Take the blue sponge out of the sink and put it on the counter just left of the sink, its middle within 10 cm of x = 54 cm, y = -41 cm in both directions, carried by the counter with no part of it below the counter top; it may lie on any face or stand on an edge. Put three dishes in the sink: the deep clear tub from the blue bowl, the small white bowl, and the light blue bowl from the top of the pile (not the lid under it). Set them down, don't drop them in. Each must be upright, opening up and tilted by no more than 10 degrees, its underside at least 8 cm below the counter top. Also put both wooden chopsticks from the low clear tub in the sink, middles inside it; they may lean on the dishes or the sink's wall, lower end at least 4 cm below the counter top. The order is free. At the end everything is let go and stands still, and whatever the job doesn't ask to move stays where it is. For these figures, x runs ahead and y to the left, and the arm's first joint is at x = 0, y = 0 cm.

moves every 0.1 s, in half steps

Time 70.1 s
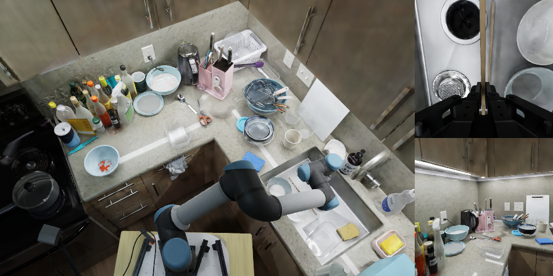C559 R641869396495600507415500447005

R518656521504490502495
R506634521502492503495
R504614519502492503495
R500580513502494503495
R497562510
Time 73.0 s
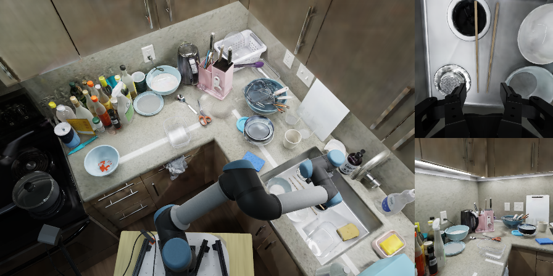C559 R639859397495600505419499442054

R466396478491500492537
R471410482491500492525
R480440487494500495513
R484456489
R494476495
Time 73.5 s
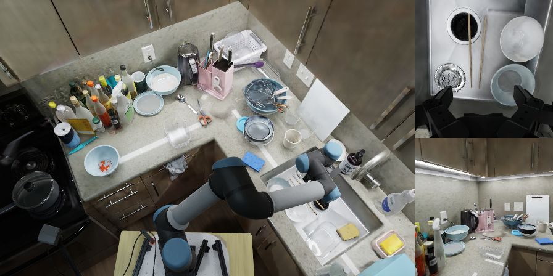C559 R634844394499600500419499442085

R496484498
R499494498
R499494498
R500494497
R502494499
hold
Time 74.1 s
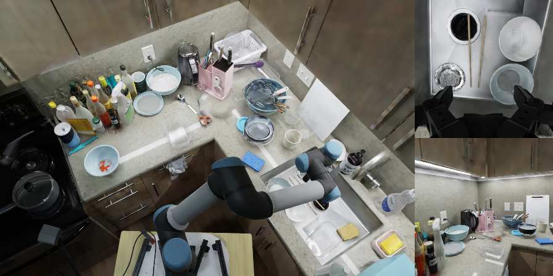C559 R634843394499600500419499442085

hold
hold
hold
hold
hold
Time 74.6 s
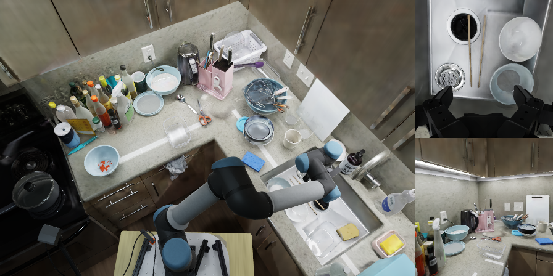C559 R634843394499600500419499442085

hold
hold
hold
hold
hold
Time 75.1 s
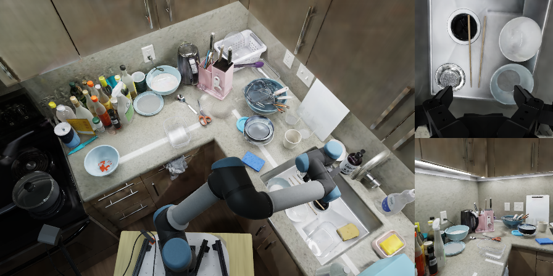C559 R634843394499600500419499442085

done
